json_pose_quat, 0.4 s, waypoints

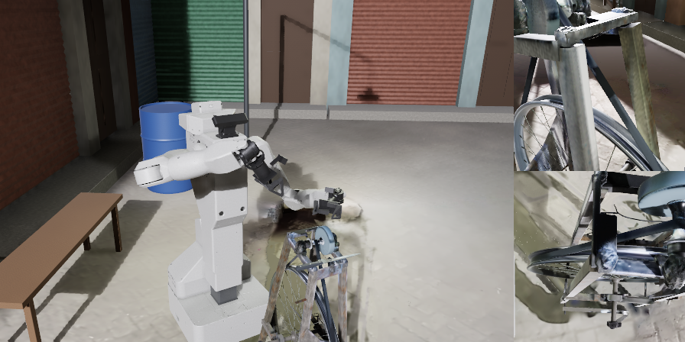R 636 -46 1163, 4 56 -83, 100 -7 0, 89. L 523 280 933, 55 -83 -6, -83 -55 0, 89. Base. Head 0 41. Camera 2038 -896 1840, -82 45 -34, 48 88 0
{"right": {"position": [0.636, -0.046, 1.163], "rotation": [0.199, -0.699, -0.653, -0.212], "gripper": 0.089}, "left": {"position": [0.523, 0.280, 0.933], "rotation": [0.324, 0.641, -0.344, 0.605], "gripper": 0.089}, "base": [0.000, 0.000, 0.000], "head": [0.000, 0.714]}

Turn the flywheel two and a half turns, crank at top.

{"right": {"gripper": 0.090}, "left": {"rotation": [0.325, 0.641, -0.343, 0.605]}, "base": [-0.015, -0.013, 0.016]}
